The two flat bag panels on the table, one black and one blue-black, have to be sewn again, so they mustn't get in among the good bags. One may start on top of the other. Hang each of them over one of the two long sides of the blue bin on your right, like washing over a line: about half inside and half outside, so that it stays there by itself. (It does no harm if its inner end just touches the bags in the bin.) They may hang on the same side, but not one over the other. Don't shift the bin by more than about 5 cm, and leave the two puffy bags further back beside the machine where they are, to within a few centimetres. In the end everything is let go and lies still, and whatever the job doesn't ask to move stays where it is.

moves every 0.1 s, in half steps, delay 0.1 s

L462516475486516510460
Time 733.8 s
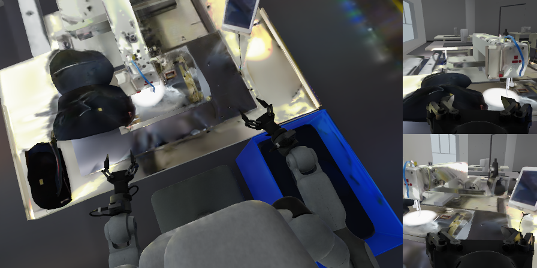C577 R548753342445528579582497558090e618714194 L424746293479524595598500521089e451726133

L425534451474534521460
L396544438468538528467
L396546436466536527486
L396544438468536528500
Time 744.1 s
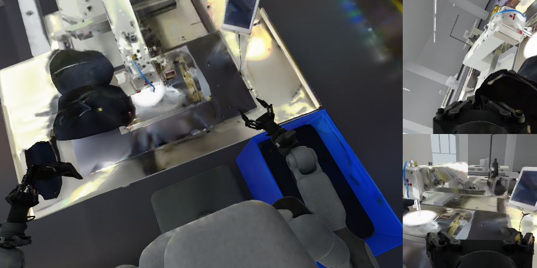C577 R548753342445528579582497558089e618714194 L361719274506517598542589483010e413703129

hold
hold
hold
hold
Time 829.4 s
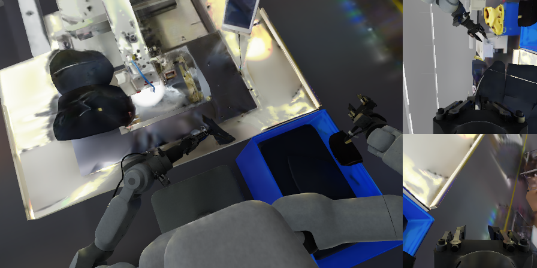C577 R659747343518567572538428558044e631616241 L520719304585508551493600494009e413735189

L629512488502520501491
L629512484501520503491
L626516481501522503491
L624516480501522503491e543504576
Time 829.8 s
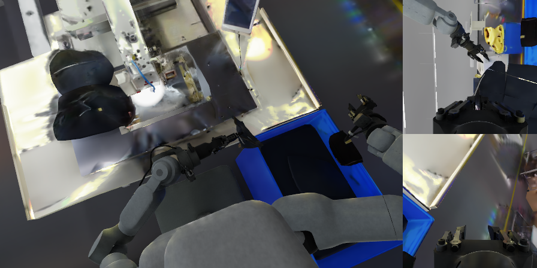C577 R659747343518567572538428558044e631616241 L547720300592508538492600497009e426741203

L621520482501522504491e537496581
L620520485501520504491
L618520485501520504491
L619522481501520504491e549482585
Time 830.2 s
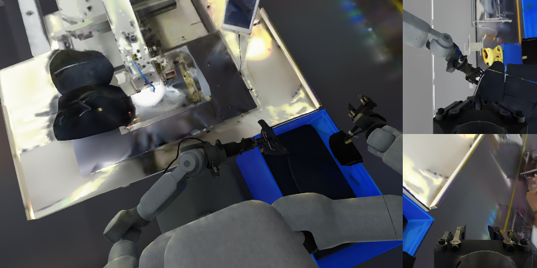C577 R659747343518567572538428558044e631616241 L572723296597510523490600499009e436741219

L603532484501520504491e531472587
L587544490503520505491
L560564496500510508491
L542576494499502510491e511484533
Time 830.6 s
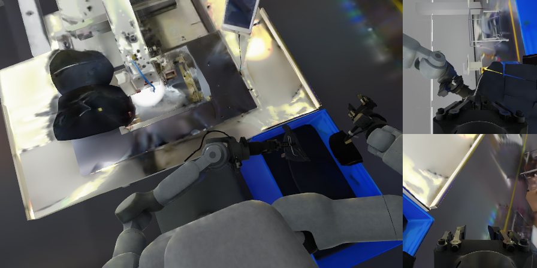C577 R659747343518567572538428558044e631616241 L590730292599512510488599502009e443738231

L518588497499500510491e488486524
L499598502500498513491
L492606506498496512491
L492604504496498511492
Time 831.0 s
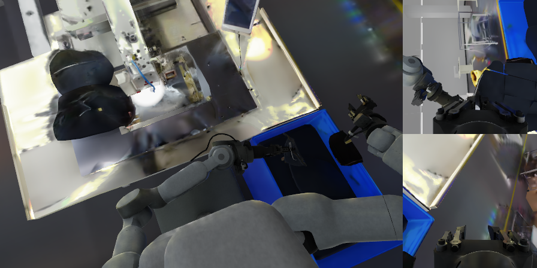C577 R659747343518567572538428558044e631616241 L593748291598519509481598502009e444736234

L491606503498498512492e494496505
L489604501499498510492e496496505
L492566506500498508492
L495526509
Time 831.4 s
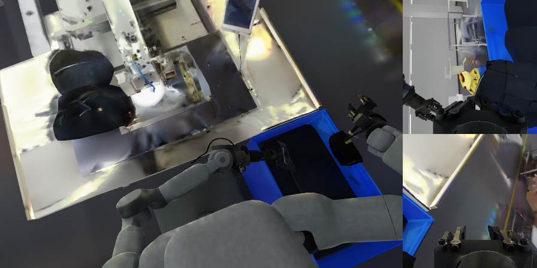C577 R659747343518567572538428558044e631616241 L591767290596525509475597500009e444736233

L498504506
L498502506
L498502506
L498502506
